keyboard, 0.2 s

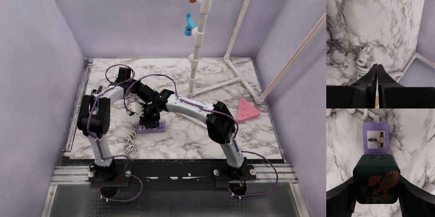R -69 875 416, -46 89 -3, -7 0 100, 58. L -123 878 645, 25 71 66, 25 -70 66, 0. Camera 968, 0 87 49, 100 0 0

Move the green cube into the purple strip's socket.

R> d1 w1 x41
